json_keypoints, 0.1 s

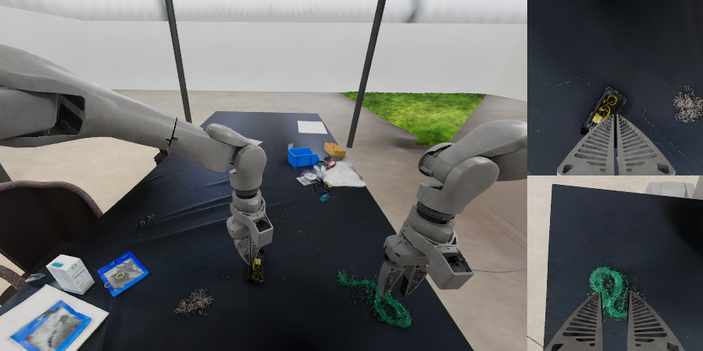R 185 -310 89, 0 0 -100, -1 100 0, 44. L 306 47 61, 0 0 -100, -48 88 0, 1. Base. Camera -118 22 589, 87 -3 -50, -3 -100 1
{"right": {"points": [185.0, -310.5, 209.4, 185.3, -342.6, 89.4, 184.6, -278.3, 89.4]}, "left": {"points": [305.7, 47.1, 180.9, 301.0, 56.1, 60.9, 310.8, 38.0, 60.9]}, "base": [0.0, 0.0, 0.000]}

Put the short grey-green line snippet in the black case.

{"right": {"points": [185.0, -310.3, 209.3, 185.3, -342.5, 89.3, 184.6, -278.0, 89.4]}, "left": {"points": [319.1, 31.2, 172.2, 315.3, 40.3, 52.2, 323.9, 22.2, 52.2]}, "base": [0.0, 0.0, 0.001]}
